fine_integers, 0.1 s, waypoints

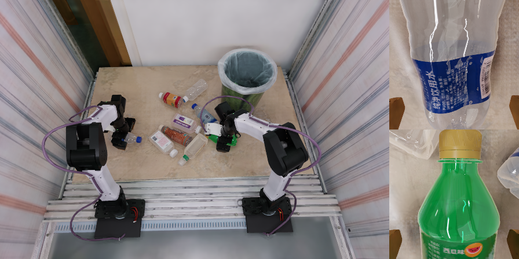R 310 -141 39, 17 12 -98, 97 -18 15, 92. L 321 311 41, 0 0 -100, 98 -21 0, 91. Camera -161 -1 969, 49 -1 -87, -2 -100 0
30976,-14050,3934,23766,20049,3275,9233,32136,31081,4139,24407,19770,32,9075

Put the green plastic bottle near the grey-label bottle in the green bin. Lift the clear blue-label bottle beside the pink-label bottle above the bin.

31632,-13722,1906,23700,19941,3487,8875,32551,31482,1512,24418,19784,0,8743
